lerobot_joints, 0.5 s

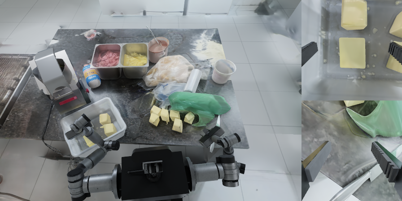R joints 115 -60 -73 -139 44 130 -18, 317 -399 117, 56 1 -83, 48 -82 31, 53. L joints -133 -109 87 -131 53 141 14, 382 464 191, 36 20 -91, 48 -88 0, 91. Camera -150 2 1313, 55 -2 -83, -9 -100 -3
{"right_j1.pos": 114.9, "right_j2.pos": -59.9, "right_j3.pos": -72.7, "right_j4.pos": -139.0, "right_j5.pos": 43.7, "right_j6.pos": 129.6, "right_j7.pos": -18.3, "right_grip.pos": 57, "left_j1.pos": -133.3, "left_j2.pos": -109.0, "left_j3.pos": 87.4, "left_j4.pos": -130.5, "left_j5.pos": 52.8, "left_j6.pos": 140.7, "left_j7.pos": 13.9, "left_grip.pos": 99}

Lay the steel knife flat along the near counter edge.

{"right_j1.pos": 121.5, "right_j2.pos": -54.4, "right_j3.pos": -83.3, "right_j4.pos": -127.9, "right_j5.pos": 52.1, "right_j6.pos": 129.3, "right_j7.pos": -2.4, "right_grip.pos": 56, "left_j1.pos": -133.1, "left_j2.pos": -109.0, "left_j3.pos": 87.2, "left_j4.pos": -130.0, "left_j5.pos": 52.9, "left_j6.pos": 140.7, "left_j7.pos": 13.5, "left_grip.pos": 100}
